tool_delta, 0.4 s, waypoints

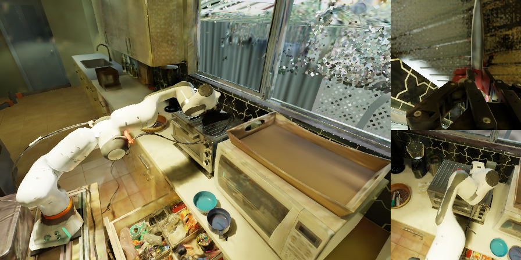R 95 550 1061, 14 74 66, -96 26 -8, 20. Camera 822, 0 52 85, 100 0 0

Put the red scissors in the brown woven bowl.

R470504447499501499480
